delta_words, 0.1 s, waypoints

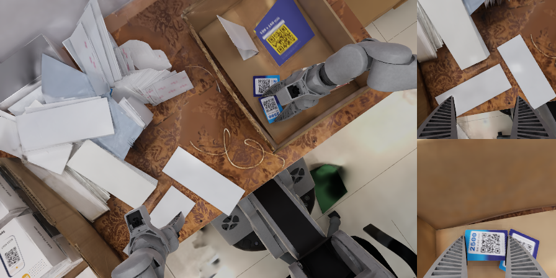R 195 987 158, -38 91 -17, -41 0 91, 75. L -128 889 -181, -3 100 8, 90 0 43, 112. Camera 1050, 0 100 6, 100 0 0

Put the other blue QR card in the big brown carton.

R right 2 down 15 near 3 ccw 1 close 2 L right 0 tipaway 0 open 1
